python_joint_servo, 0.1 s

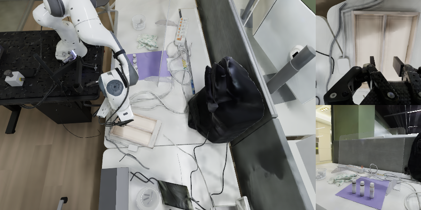R joints -41 44 -20 -89 18 130 -47, 374 -600 130, -2 -2 -100, 36 93 -2, 42. Camera 522 -1002 1092, 3 46 -89, 100 -6 1
arm.servo_j([-0.721, 0.772, -0.350, -1.547, 0.311, 2.269, -0.815])
arm.gripper.move(0.042)

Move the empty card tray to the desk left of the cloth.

arm.servo_j([-0.724, 0.781, -0.333, -1.523, 0.323, 2.247, -0.826])
arm.gripper.move(0.041)
